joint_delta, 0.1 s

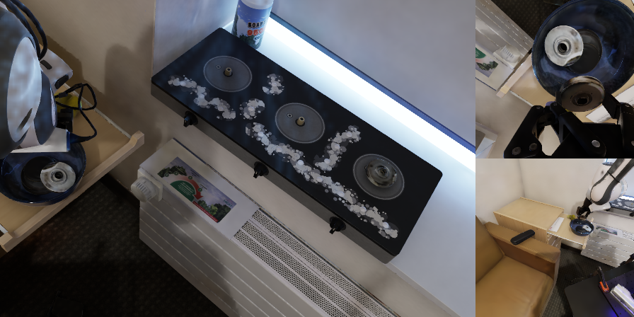R joints -13 29 8 -130 -18 171 10, 583 -17 75, 22 0 -97, 0 100 0, 68. Camera -3 -211 885, 54 -21 -82, -10 -98 18

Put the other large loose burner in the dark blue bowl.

R527518482518497510525460
